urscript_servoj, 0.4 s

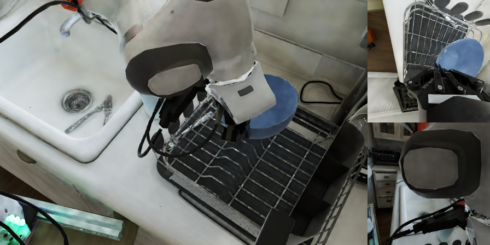R joints -40 -2 -26 -130 -4 144 37, 237 -533 209, 9 -25 -96, 98 -14 13, 5. Camera -128 -498 756, 54 13 -83, 23 -97 0
servoj([-0.6913, -0.0284, -0.4559, -2.2626, -0.0664, 2.5124, 0.6542])
rq_move(241)

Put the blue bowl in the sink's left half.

servoj([-0.6713, -0.0674, -0.4658, -2.2667, -0.0274, 2.4717, 0.6091])
rq_move(255)
